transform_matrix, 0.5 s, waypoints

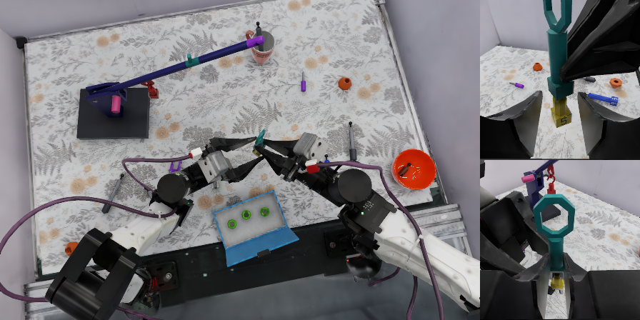R 257 -63 239, 70 72 2, 72 -70 0, 14. L 261 -51 197, 26 -94 20, -96 -27 -1, 42. Camera 116 9 883, 18 -3 -98, -18 -98 0
right matrix: -0.018 0.717 0.697 0.257 -0.016 -0.698 0.716 -0.063 1.000 0.002 0.024 0.239; gripper: 0.014
left matrix: -0.065 -0.963 0.261 0.261 0.192 -0.269 -0.944 -0.051 0.979 -0.011 0.202 0.197; gripper: 0.042

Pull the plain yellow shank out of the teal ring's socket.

right matrix: -0.026 0.716 0.697 0.258 -0.020 -0.698 0.716 -0.063 0.999 0.005 0.032 0.244; gripper: 0.000
left matrix: -0.046 -0.963 0.265 0.262 0.178 -0.269 -0.947 -0.053 0.983 0.004 0.184 0.190
